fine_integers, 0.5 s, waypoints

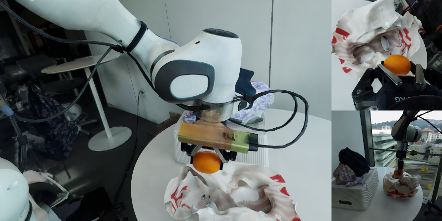R 457 -47 199, -5 18 -98, -66 73 17, 76. Camera 192 -399 571, 40 82 -40, 85 -50 -17
45712,-4733,19883,-11132,29067,2958,7565

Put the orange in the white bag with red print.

43442,-6815,20982,-11035,29869,3422,3597
